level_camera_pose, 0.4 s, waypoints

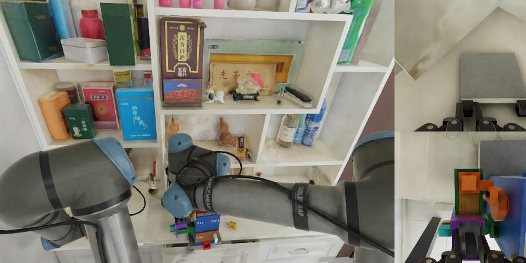R -37 649 519, 2 100 -2, 98 -1 19, 22. L -454 801 670, -42 81 40, 68 0 73, 13. Camera 817, 2 50 87, 100 -3 0
R491662380502600498598499519022 L386700417458581540568500573013

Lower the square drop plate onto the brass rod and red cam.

R496632369484598489593519532022 L386700417458581540568500573000
